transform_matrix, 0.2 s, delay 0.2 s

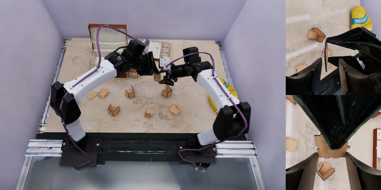R 312 -95 208, 15 85 -51, 96 -1 27, 52. L 315 -59 245, 45 -62 -64, -18 -77 61, 32. Camera -193 -7 960, 47 0 -88, 3 -100 2
right matrix: -0.221 0.964 0.147 0.312 0.533 -0.007 0.846 -0.095 0.816 0.266 -0.513 0.208; gripper: 0.052
left matrix: 0.873 -0.185 0.452 0.315 0.156 -0.771 -0.617 -0.059 0.462 0.609 -0.644 0.245; gripper: 0.032

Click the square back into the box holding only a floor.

right gripper: 0.010
left matrix: 0.880 -0.174 0.442 0.314 0.150 -0.781 -0.607 -0.063 0.451 0.600 -0.661 0.232; gripper: 0.033
